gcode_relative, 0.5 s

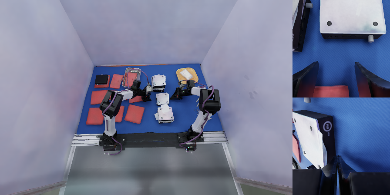R 347 -199 28, 27 74 -62, 2 -65 -76, 0. L 359 -6 42, 7 -87 -49, -100 -8 -1, 58. Camera -140 45 955, 47 -1 -88, -4 -100 0

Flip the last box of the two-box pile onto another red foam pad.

T1 G91 G1 X0.3 Y-0.2 Z0.0
T2 G91 G1 X-1.4 Y-10.8 Z-9.1 A-2.9 B1.9 C-0.7 S57.5
